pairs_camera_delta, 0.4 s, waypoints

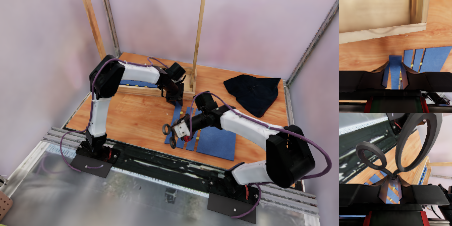R 18 73 825, -85 37 38, -43 -90 -8, 25. L 47 -52 1037, 37 29 88, 92 1 -39, 35. Camera 810, 0 -64 -77

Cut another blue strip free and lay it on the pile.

R: position x=+6 y=-20 z=+5 rotation rx=+2.5 ry=-0.5 rz=+0.2 grip=-25 | L: position x=+0 y=+2 z=-1 rotation rx=-0.4 ry=+0.1 rz=+0.5 grip=-16
